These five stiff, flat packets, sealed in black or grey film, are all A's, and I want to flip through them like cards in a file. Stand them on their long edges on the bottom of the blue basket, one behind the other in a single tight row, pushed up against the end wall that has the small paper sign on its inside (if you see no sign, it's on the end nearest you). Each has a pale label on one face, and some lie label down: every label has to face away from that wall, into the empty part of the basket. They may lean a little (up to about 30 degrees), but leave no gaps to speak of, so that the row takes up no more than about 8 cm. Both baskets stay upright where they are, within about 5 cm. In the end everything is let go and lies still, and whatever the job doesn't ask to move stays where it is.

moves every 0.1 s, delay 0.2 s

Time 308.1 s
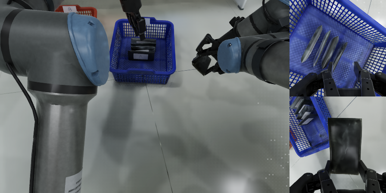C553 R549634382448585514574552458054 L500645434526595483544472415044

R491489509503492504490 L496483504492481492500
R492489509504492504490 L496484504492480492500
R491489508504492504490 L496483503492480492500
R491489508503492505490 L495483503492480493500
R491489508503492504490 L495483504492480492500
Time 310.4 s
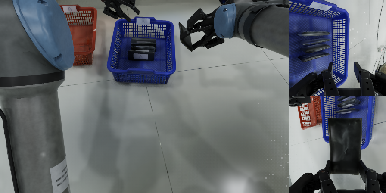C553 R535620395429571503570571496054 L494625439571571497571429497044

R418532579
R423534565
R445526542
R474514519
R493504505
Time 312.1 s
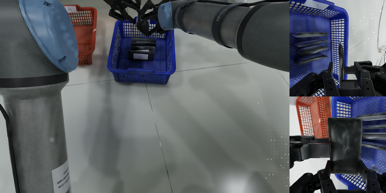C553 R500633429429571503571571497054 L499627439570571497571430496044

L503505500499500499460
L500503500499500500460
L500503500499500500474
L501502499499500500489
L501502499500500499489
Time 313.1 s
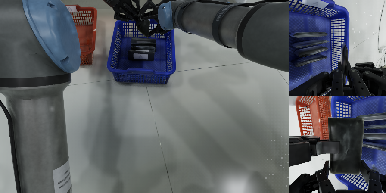C553 R500633429429571503571571497067 L501630439570571497571429497010

R506494499
R508492499
R509491500 L496497501
R510489500 L493493501
R512487500 L491491501
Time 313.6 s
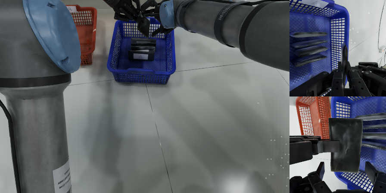C553 R502632429429571503571571496078 L501630438570571497571430497010

R512487499 L491490500
R511487499 L491490501
R511487499 L491489501
R508490500 L494493501
R504494500 L497496500
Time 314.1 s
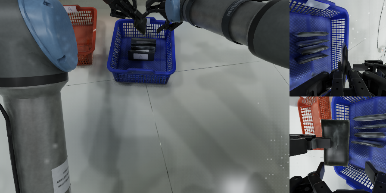C553 R507627428429571503571571496078 L497626439570571497571430497010

R501498500
hold
hold
hold
hold
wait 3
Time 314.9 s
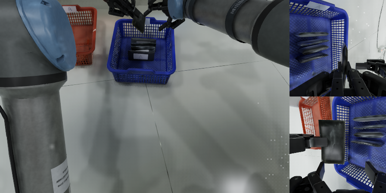C553 R508625428429571503571571497078 L496625439570571497571430497010

R515490501
R550469501
R580449498
R575451494
R539472495
R510492498
hold
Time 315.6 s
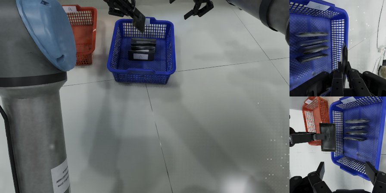C553 R532611427429571503571571497078 L496625439570571497571430497010

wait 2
L501504498497493502490
L502507496495486505490
L503510494492481508490
L503510494492481509490
L503511494492480509490
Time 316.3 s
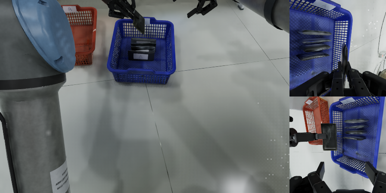C553 R533610427429571503571571497078 L496626438569573500573431505010

L503510493492480509490
L503510493492480508490
L503510493492481508490
L503511494492480508490
L503510494492480509490
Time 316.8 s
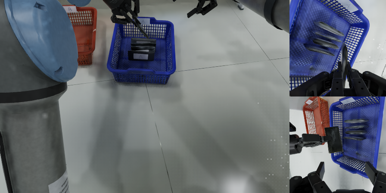C553 R533610427429571503571571497078 L497631435555583511575446539010

L503511493492480509490
L503510493492481509490
L503511493492481509490
L503510494493480509490
L503511493493480509490
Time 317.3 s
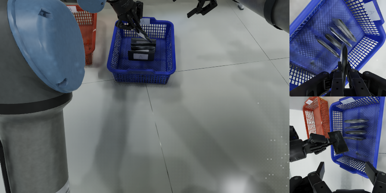C553 R533610427429571503571571497078 L498636432539591514564462567010

L503511494492480508490
L503512493492480508490
L503512494492480508490
L503512493492480509490
L503512494492481509490
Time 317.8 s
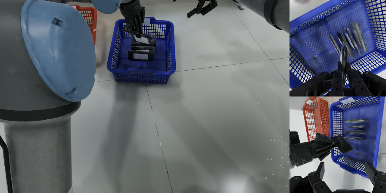C553 R533610427429571503571571497078 L499640430523596513546478586010

L503512493492481509490
L503513493492480508490
L503514494493482507490
L503516495494485507490
L502517497496492504490
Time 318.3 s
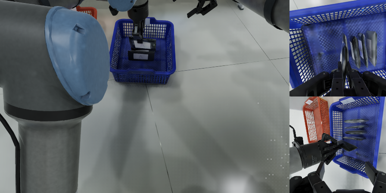C553 R533610427429571503571571497078 L500644427506600505519494598010

L501518498497495502490
L501518499
L501519499
L501519500
L501520500
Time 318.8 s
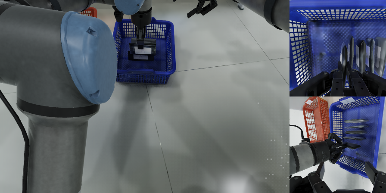C553 R533610427429571503571571497078 L500652425500600500505500600010

L501520500
L501519499
L501519499
L501518499
L501514499
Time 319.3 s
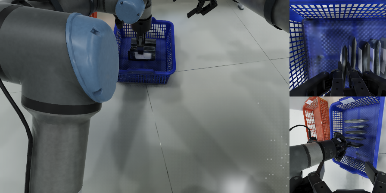C553 R533610427429571503571571497078 L500659425500600500504500600010

L501512499
L501512499
L501510499
L501506499
L501503499500500500514
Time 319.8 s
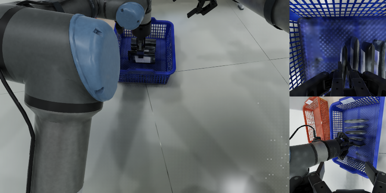C553 R533610427429571503571571497078 L500664425500600500504500600010

L501503499500500500509
L501502500500500500509
hold
L500496500
L500491500
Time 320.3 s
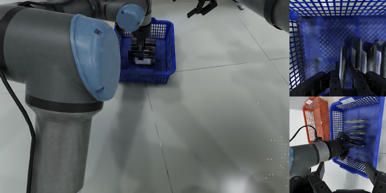C553 R533610427429571503571571497078 L500665425500600500504500600019

L500486500
L500484501
L500484501
L500484501
L500484501
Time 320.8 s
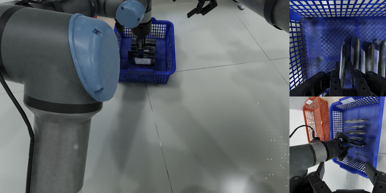C553 R533610427429571503571571497078 L500662425500600499504501600019

L500484501
L500489501501518500525
L500493501501536500525
L500497501500555500523
L500498500500560500510
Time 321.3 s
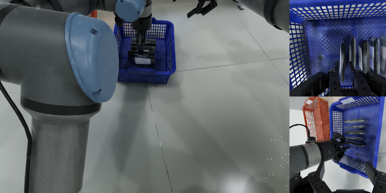C553 R533610427429571503571571497078 L500657425500600500516500599027

L500498501500565500500
L500500500500564500500
L500499500500560500500
L500500500500555500500
L499500500500539500500
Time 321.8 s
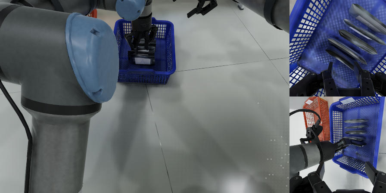C553 R533610427429571503571571497078 L500656425500600499590500543044

L500500501501526500500
L500500501501511500500
L500500500500505500500
hold
hold
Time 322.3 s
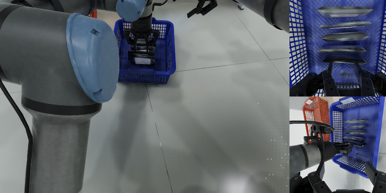C553 R533610427429571503571571497078 L501656425500600500600500495044

hold
hold
L500501496502500500500
L500504491503500500500
L501505486504500500500
L501504486504500500500
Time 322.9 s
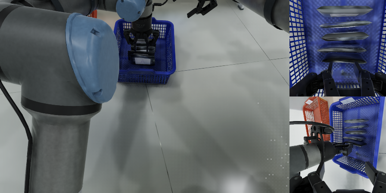C553 R533610427429571503571571497078 L501657424500600500600500495044

L501506487504500500500
L500509488504500500500
L501511493
L500513496
L500514500
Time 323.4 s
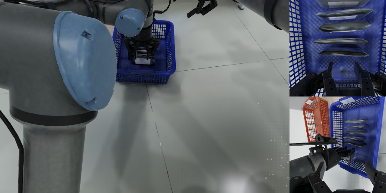C553 R533610427429571503571571497078 L501661419500600506600500495044

L499517499
L500517500
L499517500
L499517501
L499516501
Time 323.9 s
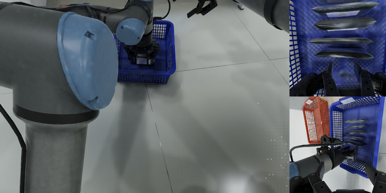C553 R533610427429571503571571497078 L501667418500600507600500495044

L500512506
L500508511
L500503516
L500501516
L500500516
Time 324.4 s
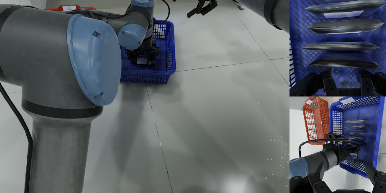C553 R533610427429571503571571497078 L501672420500600507600500495044

L500501516
L500501516
L500501516
L500500516
L499501516
